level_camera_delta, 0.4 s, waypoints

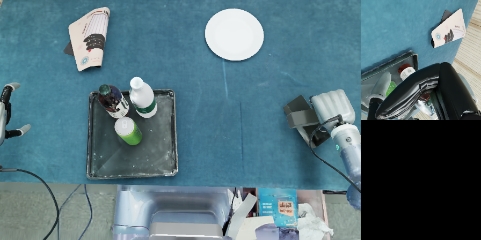R 402 778 219, -18 98 -3, -16 0 99, 37, tips -32 95 113, -48 127 133, -49 80 93, -60 80 76, -71 82 58. L -416 673 213, 43 72 55, -2 -60 80, 99, tips 21 64 142, 33 153 149, 41 67 105, 50 71 82, 66 73 70. Camera 866, -1 97 26, 100 1 0

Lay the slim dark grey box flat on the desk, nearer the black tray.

R362510559500507500463
